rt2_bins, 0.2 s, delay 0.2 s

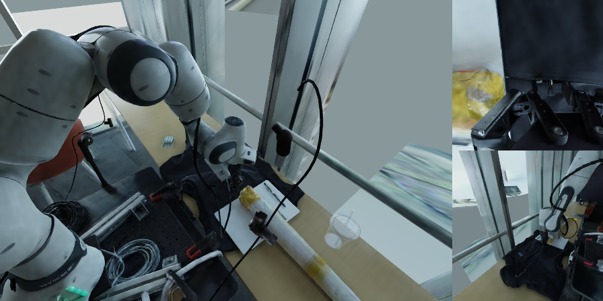R 577 72 43, -1 0 -100, 4 100 0, 40. Camera 210 -383 804, 43 58 -69, 81 -59 0

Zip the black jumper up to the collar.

0 128 128 128 128 128 128 137
